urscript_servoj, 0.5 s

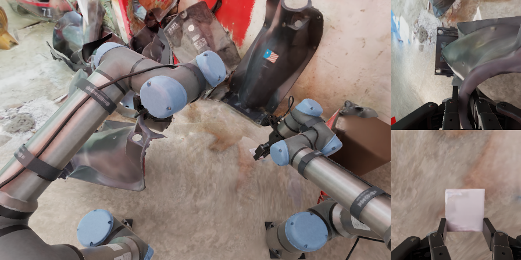R joints -67 -72 -135 -62 111 -5, 309 -261 144, -12 34 -93, 43 -83 -36, 49. L joints -123 -77 -89 -122 129 -31, 283 201 447, 14 65 -74, -11 -74 -67, 17. Camera -134 40 980, 57 -2 -82, 1 -100 3
servoj([-1.1773, -1.2539, -2.3589, -1.0809, 1.9388, -0.0870]) # right
rq_move(113) # right
servoj([-2.1514, -1.3501, -1.5491, -2.1259, 2.2498, -0.5435]) # left
rq_move(207) # left

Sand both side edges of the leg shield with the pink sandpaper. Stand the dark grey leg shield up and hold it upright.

servoj([-1.1765, -1.2910, -2.3601, -1.0502, 1.8673, -0.0870]) # right
rq_move(144) # right
servoj([-2.1827, -1.3841, -1.6085, -2.1124, 2.2956, -0.6196]) # left
rq_move(254) # left
